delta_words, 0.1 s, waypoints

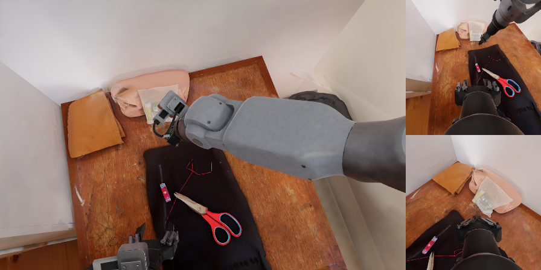R -96 743 231, -37 90 23, 53 0 85, 1. L -108 670 -25, -4 88 47, 100 0 9, 59. Camera 752, 0 96 28, 100 0 0

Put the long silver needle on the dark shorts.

R right 1 down 3 near 3 tipaway 0 close 1 L right 0 tipaway 0 open 1
